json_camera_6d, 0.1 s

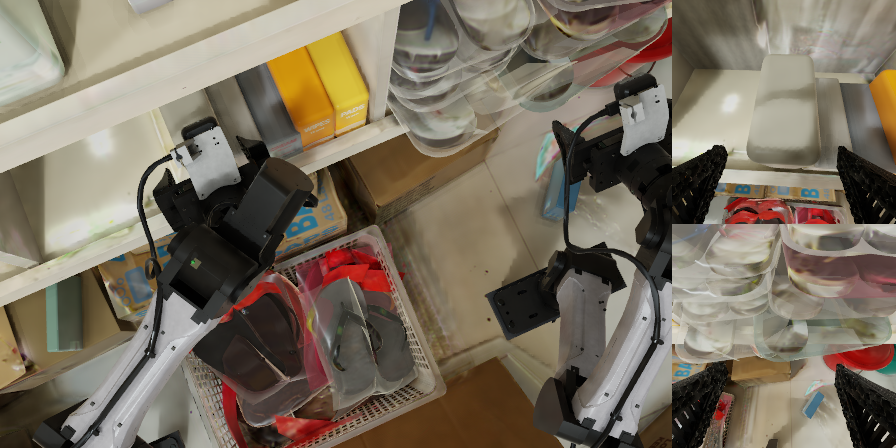R 318 -134 942, -33 -67 67, 92 -39 7, 94. L -160 -77 938, -36 -59 72, 90 -43 10, 94. Camera 1558, 0 -16 -99
{"right": {"position": [0.318, -0.134, 0.942], "rotation": [-0.210, -0.638, -0.741, 0.920, -0.386, 0.072], "gripper": 0.094}, "left": {"position": [-0.160, -0.077, 0.938], "rotation": [-0.248, -0.685, -0.685, 0.898, -0.427, 0.102], "gripper": 0.094}}

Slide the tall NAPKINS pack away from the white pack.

{"right": {"position": [0.318, -0.134, 0.942], "rotation": [-0.210, -0.638, -0.741, 0.920, -0.386, 0.072], "gripper": 0.094}, "left": {"position": [-0.161, -0.089, 0.949], "rotation": [-0.250, -0.697, -0.672, 0.910, -0.406, 0.082], "gripper": 0.094}}
